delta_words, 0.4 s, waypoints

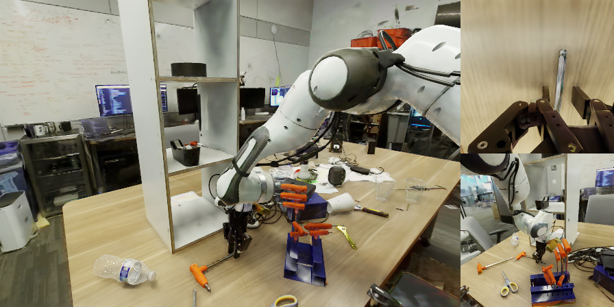R 10 572 669, -12 98 -16, 60 -6 -80, 29. Camera 587, 0 29 96, 100 1 0

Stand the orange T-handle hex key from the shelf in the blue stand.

R left 9 up 27 near 2 tipaway 3 tipright 3 open 1
